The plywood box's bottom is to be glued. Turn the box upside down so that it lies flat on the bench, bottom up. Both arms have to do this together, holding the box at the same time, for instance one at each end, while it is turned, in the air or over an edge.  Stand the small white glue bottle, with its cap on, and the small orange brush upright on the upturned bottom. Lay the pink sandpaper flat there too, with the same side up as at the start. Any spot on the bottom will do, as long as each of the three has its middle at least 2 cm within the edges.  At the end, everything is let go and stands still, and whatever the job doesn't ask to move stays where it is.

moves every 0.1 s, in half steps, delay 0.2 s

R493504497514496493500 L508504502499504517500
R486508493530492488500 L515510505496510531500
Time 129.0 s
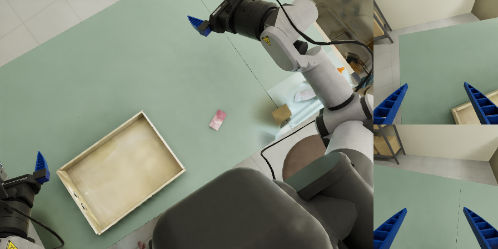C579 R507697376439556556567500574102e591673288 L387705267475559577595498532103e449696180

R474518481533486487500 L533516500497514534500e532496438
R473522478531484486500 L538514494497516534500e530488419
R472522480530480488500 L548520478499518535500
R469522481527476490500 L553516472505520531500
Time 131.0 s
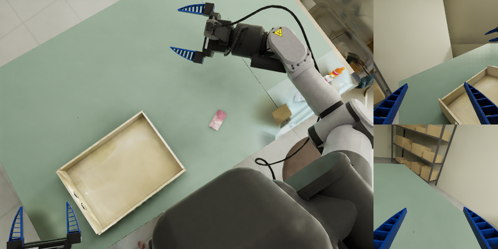C579 R488704361405517525520470593102e588677286 L409697238490496599597521511103e471679138

R491496472471512524488 L442468515508492464487
R490494471470512521492 L445468523504492464492
R488496465468512516489 L452470535499494464489
R487498463466512511493 L458476542497496465493
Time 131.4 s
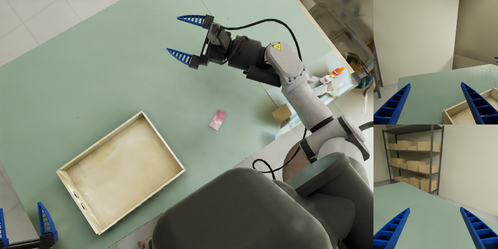C579 R486702356405502531531495595089e586684277 L396689239481490598598490518090e463679138

R483502457468510502489 L467484551491496467489
R484504455469510496492 L472488555485494466492
R482504449471506491489 L486496562479494470489
R478508443472504485493 L494506564474494475492
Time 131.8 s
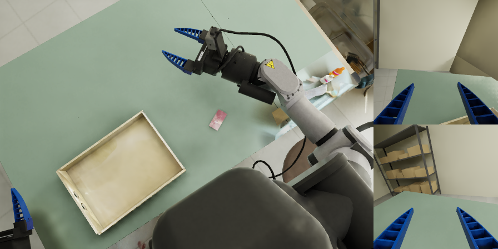C579 R484702351408503539539518590078e589685271 L387685246475498597592468523079e453674135

R479514441476502480490 L509522564469492481489
R477516436481496475493 L519534562467490486492
R477520436481498471489 L532542555464490492489
R477514441484498468492 L534546545462490495492e391396599
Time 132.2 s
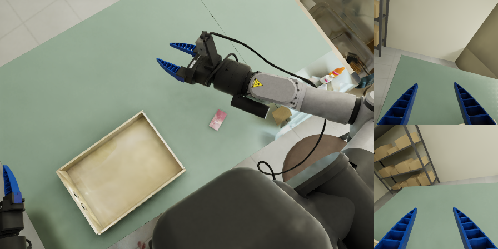C579 R480704341412522543548535581064e601663288 L384687259468522592581456539064e427652136

R474512434487498467489 L538546531462492495489e418422598
R474508437488500465493 L536544522461494497493
R474508434488502465489 L540540510461498497489
R470506437489502466492 L540536504462502495492
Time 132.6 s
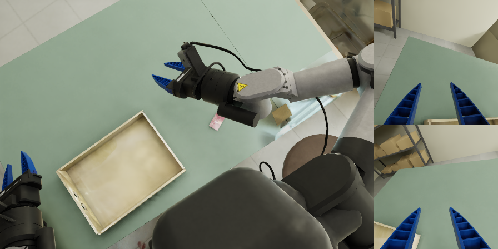C579 R477708331420544540556534575052e594645305 L389696266463545581575463555052e409635151

R470508433489500466489 L540536490462502495489
R473506436490502464493 L539534483465504494492
R475510440490502464490 L540534477466506493489
R474510443489502466493 L535532472464506492492
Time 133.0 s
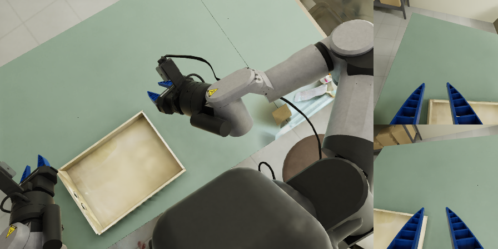C579 R474712318436568537567524570039e577639313 L396705265463567564574479564040e403635162

R480512453489504468492 L532530471468506489492
R480508462491504472495 L523524475471506491495
R485504475494504480500 L516518481478504494500
R489506481492502483500 L514516489482504491500
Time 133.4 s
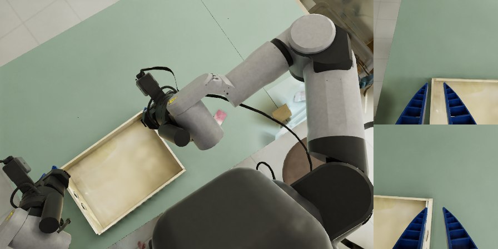C579 R471716306460586531575511566026e555637315 L404713258471585544576492565027e401637169

R493510486491504482500 L511518485482504491500
R493508488492504485500 L508514488484502492500
R494504490494502488500 L509512491486502493500
R496502494496502494500 L504506495493502497500
